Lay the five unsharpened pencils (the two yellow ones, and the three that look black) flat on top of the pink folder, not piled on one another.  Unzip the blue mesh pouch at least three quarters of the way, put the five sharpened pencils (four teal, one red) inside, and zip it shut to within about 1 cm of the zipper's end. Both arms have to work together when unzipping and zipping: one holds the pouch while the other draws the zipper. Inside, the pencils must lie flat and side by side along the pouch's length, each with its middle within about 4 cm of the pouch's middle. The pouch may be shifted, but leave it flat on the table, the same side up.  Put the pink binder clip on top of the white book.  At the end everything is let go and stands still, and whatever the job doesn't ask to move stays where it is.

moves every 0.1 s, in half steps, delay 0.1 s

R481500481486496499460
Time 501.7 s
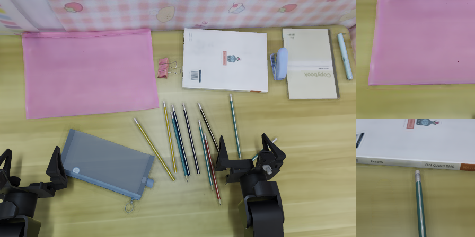C579 R546640265494538592600499506099e564635145 L428638256493537593600501507099e426635135

R463500461474492496460
R432484435462486495460
R408486411448482494460
R404476413454480497473
R411476421458482497488
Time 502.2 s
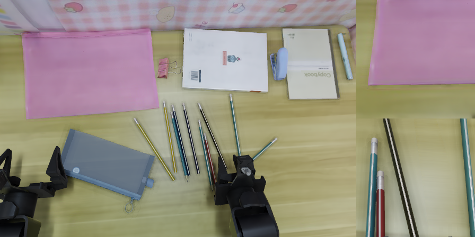C579 R534643249490571570599498516027e561636144 L428638256493537593600501507099e426635135

R447496456478490498500
R467512492498494504500
R490520495
R494516494e510498501
R494508494e510498501
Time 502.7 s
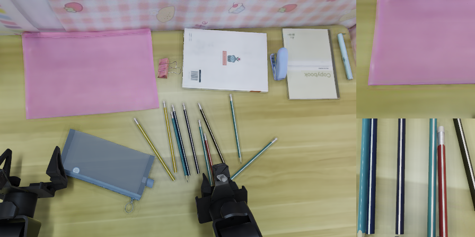C579 R526643242487580559598500521021e557636145 L428638256493537593600501507099e426635135

R496506494
R500506496
R500506496
R500506496
R500504496
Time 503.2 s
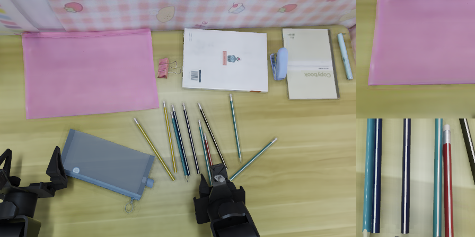C579 R525644241487580559598500522021e557636145 L428638256493537593600501507099e426635135

hold
hold
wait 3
R492502524
R483502545
R473502562500502500500
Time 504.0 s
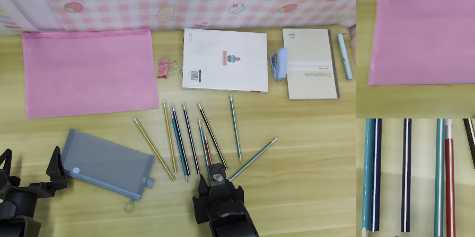C579 R524645243487581557597500522021e557636146 L428638256493537593600501507099e426635135

R469504564
R471520536e490500533
R483532513e505500508
R492522499
R502512498
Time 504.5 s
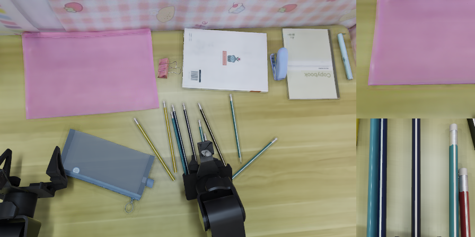C579 R520649252488580558598500521021e555637156 L428638256493537593600501507099e426635135

hold
hold
hold
R498506502
R498512502
R500518500
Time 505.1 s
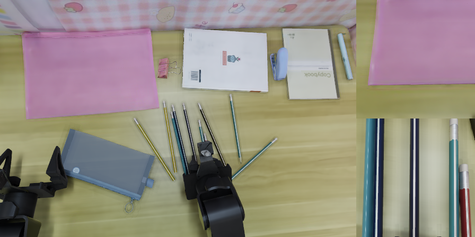C579 R520650252488581558598499522021e556637155 L428638256493537593600501507099e426635135

R500520498
R500522496
R500522496
R500514496e512498499
R502506498e512498503
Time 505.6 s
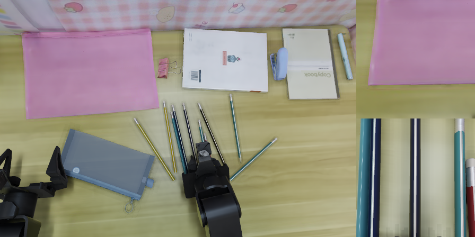C579 R520654252488581558598500521021e556637154 L428638256493537593600501507099e426635135

hold
hold
hold
R498502502
R498508502
R498508500
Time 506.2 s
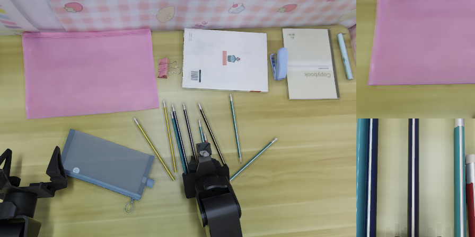C579 R520655252488581558598500521021e557636155 L428638256493537593600501507099e426635135

R500504498
R498502498
hold
R498506498
R498512500
R500512498
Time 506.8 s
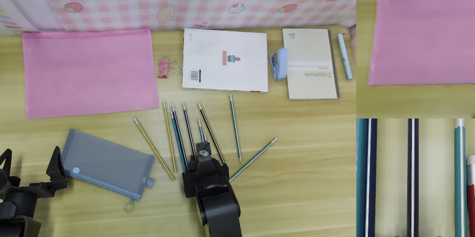C579 R520656253488580558598499521021e557636155 L428638256493537593600501507099e426635135

R500512496
R500512496
R500512494
R500512494
R500510494
R500510496
R500510496
R500510496
R500510496
R500510496
R500510496
R500510496
R500506496
R500502496
R500502496498502500495
R500502496498502500495
R500502496498500500492
R500502496498500500493
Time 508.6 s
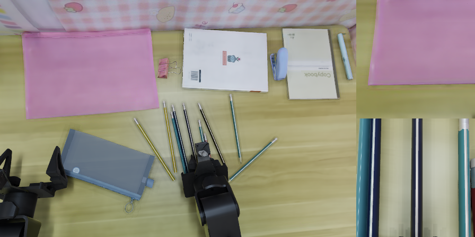C579 R520656253487580559598500522015e557636155 L428638256493537593600501507099e426635135

R502502496498502500494
R502502498500502500495
R502502498500502500495
R500502496498500500495
R500502498498500500495
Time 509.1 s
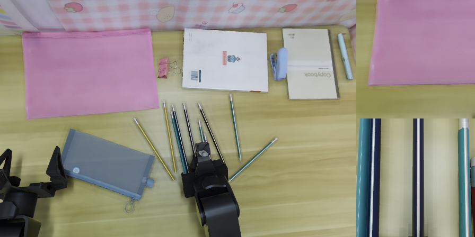C579 R520656253487580558598500522006e557636155 L428638256493537593600501507099e426635135

R500502498500500500495
R500486498500500500506
R500472498
R498444502
R497418508506500502500
R497412518512500503500
R494418526516500503500e506498534
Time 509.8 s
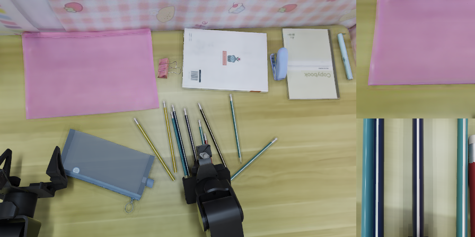C579 R520652249488584552598500522006e557636155 L428638256493537593600501507099e426635135

R495444520512500503500e506498525
R495462516510498501500
R501470514510500501500
R499470514510498501500
R499472512510498501500
R501472514510500501500
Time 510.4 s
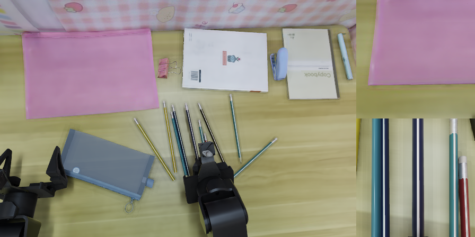C579 R520646250488583555598501521006e557636158 L428638256493537593600501507099e426635135

R501478510506500500500
R500486506
R500494502
hold
hold
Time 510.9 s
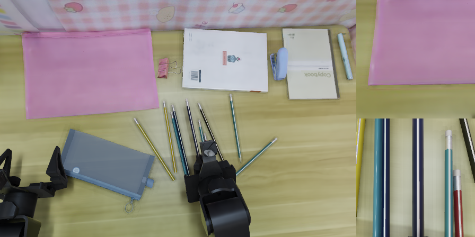C579 R520643252487581557598500521006e557636160 L428638256493537593600501507099e426635135

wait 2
R475498518500496500500
R451496535500494500500
R413498560500490500500
R383504570498488502500
R366506575496486504500
R372508575494486502500e440468606
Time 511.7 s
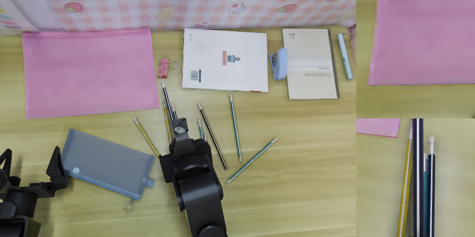C579 R504640265484579558596499528006e549634174 L428638256493537593600501507099e426635135

R376510573494486500500e448458609
R376510573494484498500
R377512565494486500500
R380514558492488501500
R402522547492492499500e452442577
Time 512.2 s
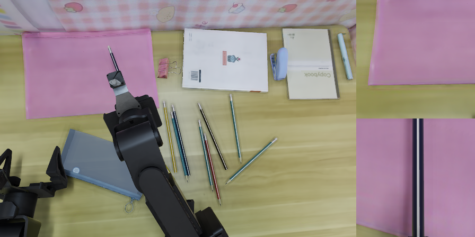C579 R476638285478579557592499538006e535624198 L428638256493537593600501507099e426635135

R442522520492496499500e486460555 Le500500500
R484520501494496494500e506480527 Le500500500
R471522510
R470540522
R477534510e490476525 Le500500500
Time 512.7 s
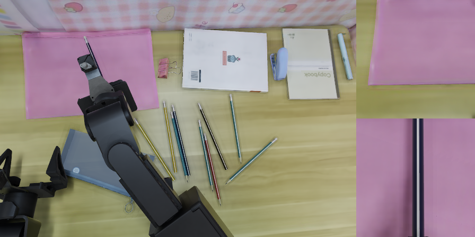C579 R465641292476579556591499541006e530616209 L428638256493537593600501507099e426635135

R468542494494498500500e491482517
R484546499
R498558498
R497552492
R495546490494500500500e502494506
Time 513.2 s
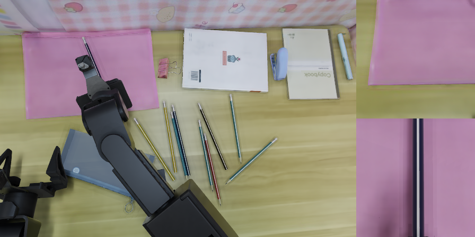C579 R462649294476579556591499541006e528612213 L428638256493537593600501507099e426635135

R493528489e501494508
R498514496
R506504502
R506506502
R506508500
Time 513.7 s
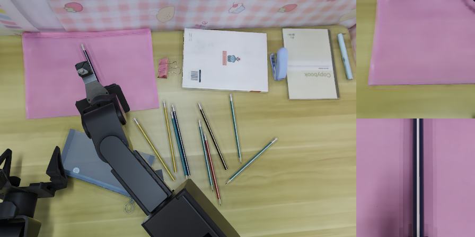C579 R459653292475580554591501542006e528611213 L428638256493537593600501507099e426635135

R506508500
R504506500
hold
hold
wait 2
R500500500500500500514
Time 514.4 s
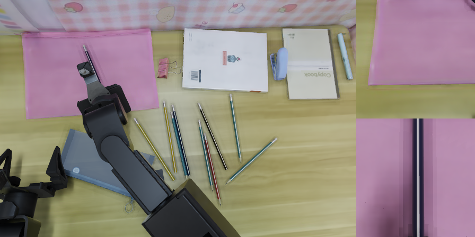C579 R460654292475581554591500542006e528611213 L428638256493537593600501507099e426635135

R500500500500500500508
hold
hold
hold
hold
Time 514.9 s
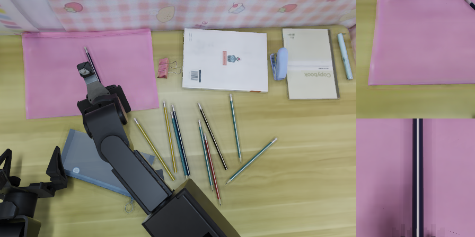C579 R460654292475581554591500542014e529611213 L428638256493537593600501507099e426635135

R502478500
R504458500
R529428508502508502532
R555410512502516502532
R593440519500532502520e555500510
R617478520498546502500e554504504
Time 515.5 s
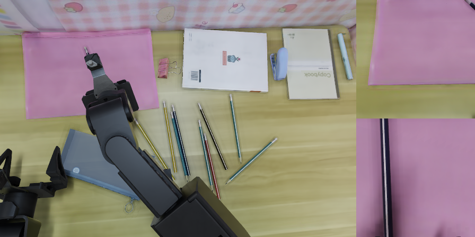C579 R469644292482583552595501532044e533612214 L428638256493537593600501507099e426635135

R621508515492544497500
R608516506490542499500
R566522501496528502500
R534530500498512500500
R511526493
